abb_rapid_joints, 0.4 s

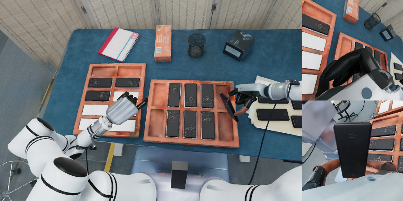R joints 32 -61 40 -82 -30 -33 -20, 322 -196 163, -59 68 -43, 78 35 -52, 55, tips -6 86 129, -14 135 147, -18 83 83, -33 84 73, -48 86 62. L joints -30 -94 14 -62 111 105 41, 335 169 194, 67 -37 -64, 7 -83 55, 66, tips 12 82 131, 27 137 147, 33 80 94, 46 78 77, 62 74 66. Camera 3 2 889, 43 15 -89, 9 -99 -12
T_ROB_R: MoveAbsJ [32.5,-61.4,39.7,-81.9,-30.3,-32.9,-20.1], vmax, fine, tool0;
T_ROB_R: g_MoveTo 54.6;
T_ROB_R: Set_thumb [-6.0,86.0,129.5];
T_ROB_R: Set_index [-13.6,135.4,146.8];
T_ROB_R: Set_middle [-18.3,83.1,83.3];
T_ROB_R: Set_ring [-33.4,84.4,72.6];
T_ROB_R: Set_little [-47.7,85.8,62.1];
T_ROB_L: MoveAbsJ [-30.1,-93.6,13.5,-61.7,111.1,104.6,41.1], vmax, fine, tool0;
T_ROB_L: g_MoveTo 65.5;
T_ROB_L: Set_thumb [11.8,82.2,131.3];
T_ROB_L: Set_index [26.6,137.4,147.4];
T_ROB_L: Set_middle [32.6,79.6,93.6];
T_ROB_L: Set_ring [45.6,78.4,77.3];
T_ROB_L: Set_little [62.0,74.4,66.4];

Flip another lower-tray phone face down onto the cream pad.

T_ROB_R: MoveAbsJ [30.1,-54.0,35.3,-88.6,-35.5,-22.3,-19.5], vmax, fine, tool0;
T_ROB_R: g_MoveTo 32.1;
T_ROB_R: Set_thumb [-6.0,85.7,129.7];
T_ROB_R: Set_index [-13.6,135.3,146.8];
T_ROB_L: MoveAbsJ [-26.1,-91.3,12.1,-69.1,103.0,99.5,40.8], vmax, fine, tool0;
T_ROB_L: g_MoveTo 72.5;
T_ROB_L: Set_thumb [11.7,82.7,130.9];
T_ROB_L: Set_index [26.6,136.8,147.3];
